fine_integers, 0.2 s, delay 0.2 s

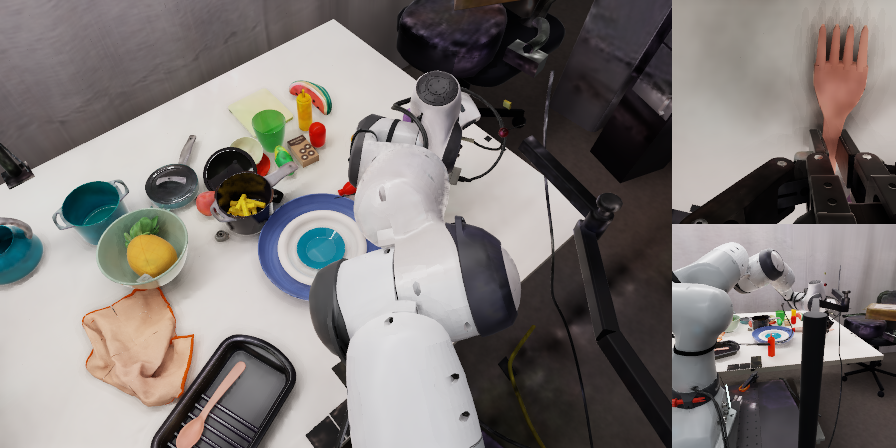R 589 -619 15, 20 -35 -92, 87 50 0, 12. Camera 142 11 857, 43 -34 -83, -63 -78 -1
58929,-61927,1512,13821,23996,-2954,1224

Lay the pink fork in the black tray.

58843,-61758,5872,13820,23951,-2876,6
